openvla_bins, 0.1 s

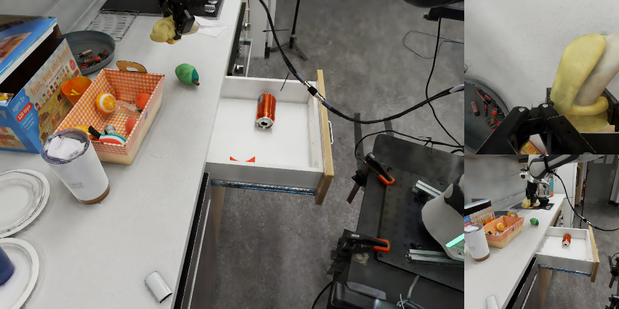R -166 -347 873, -26 44 86, 59 78 -22, 52. Camera 809, 0 -64 -77

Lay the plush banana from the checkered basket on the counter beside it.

133 126 146 128 131 131 36
